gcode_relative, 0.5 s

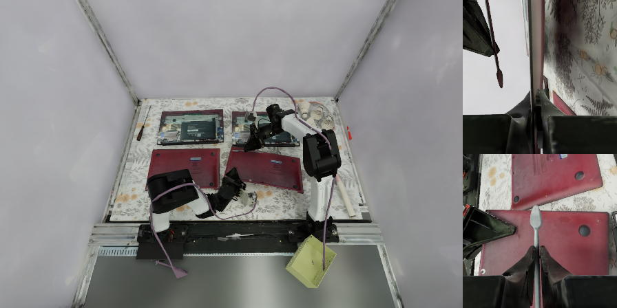R 343 -42 127, -18 90 -38, 87 -3 -49, 5. L 255 6 75, 81 -52 -27, -26 9 -96, 3. Camera -185 6 982, 50 2 -86, 0 -100 -2

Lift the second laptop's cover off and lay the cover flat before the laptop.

T1 G91 G1 X0.0 Y0.0 Z0.0 A0.0 B0.0 C0.0 S0.0
T2 G91 G1 X-23.0 Y-14.1 Z-9.4 A-0.8 B-1.7 C3.7 S0.0
